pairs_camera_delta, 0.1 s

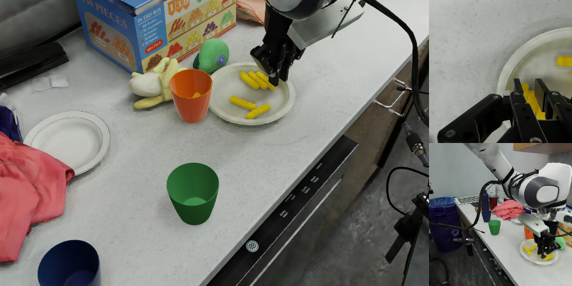R 125 -129 858, 1 66 75, -80 45 -38, 21. Camera 612, 0 -65 -76

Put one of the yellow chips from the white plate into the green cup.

position x=-4 y=+9 z=+13 rotation rx=+1.3 ry=-0.1 rz=+1.4 grip=-1
